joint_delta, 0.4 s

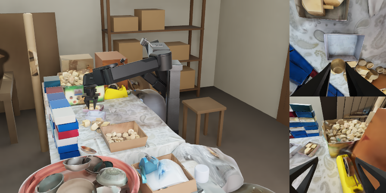R joints 18 5 -2 -149 -3 -2 63, 400 -215 196, 93 0 -37, 1 -100 3, 99. L joints 85 -34 -106 81 66 -48 -61, 567 166 91, 0 0 -100, -98 19 0, 35. Torso joints 100. Base. Camera 388 1969 816, -9 -94 -34, -100 9 0

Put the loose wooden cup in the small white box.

L483509501482478498515494 B500500500
